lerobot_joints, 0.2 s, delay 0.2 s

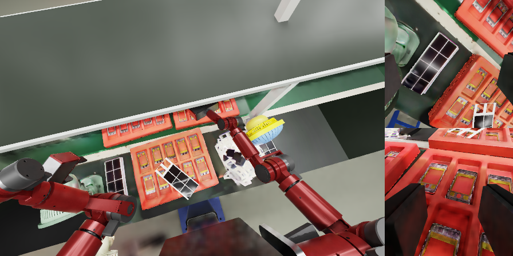R joints 152 -103 -76 -14 7 18 -26, 692 -131 103, 82 27 -50, 29 -96 -5, 40. L joints -138 -113 88 -113 36 142 -23, 419 430 299, 27 1 -96, 64 -75 17, 78. Camera 275 -8 904, 30 -8 -95, -25 -97 0
{"right_j1.pos": 151.6, "right_j2.pos": -103.0, "right_j3.pos": -76.3, "right_j4.pos": -14.1, "right_j5.pos": 7.2, "right_j6.pos": 17.8, "right_j7.pos": -26.2, "right_grip.pos": 51, "left_j1.pos": -138.0, "left_j2.pos": -113.5, "left_j3.pos": 88.5, "left_j4.pos": -113.4, "left_j5.pos": 36.4, "left_j6.pos": 142.0, "left_j7.pos": -22.7, "left_grip.pos": 100}

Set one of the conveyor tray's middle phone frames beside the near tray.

{"right_j1.pos": 151.5, "right_j2.pos": -101.9, "right_j3.pos": -93.4, "right_j4.pos": -21.4, "right_j5.pos": 7.2, "right_j6.pos": 27.9, "right_j7.pos": -9.5, "right_grip.pos": 50, "left_j1.pos": -138.0, "left_j2.pos": -113.5, "left_j3.pos": 88.5, "left_j4.pos": -113.4, "left_j5.pos": 36.4, "left_j6.pos": 142.0, "left_j7.pos": -22.7, "left_grip.pos": 100}
